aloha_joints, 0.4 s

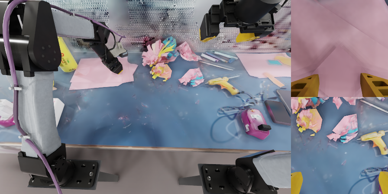R joints 15 84 97 -76 7 13, 323 -202 284, 47 1 -88, 1 -100 0, 87. L joints -6 131 101 -45 13 40, 488 184 23, 22 -25 -94, -73 -68 0, 45. Camera -17 4 461, 59 3 -81, 3 -100 -2
[-0.099, 2.286, 1.759, -0.791, 0.224, 0.695, 0.48, 0.269, 1.474, 1.697, -1.318, 0.123, 0.231, 0.94]

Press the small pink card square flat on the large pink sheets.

[-0.105, 2.298, 1.757, -0.782, 0.221, 0.688, 0.49, 0.269, 1.474, 1.697, -1.318, 0.123, 0.231, 0.95]
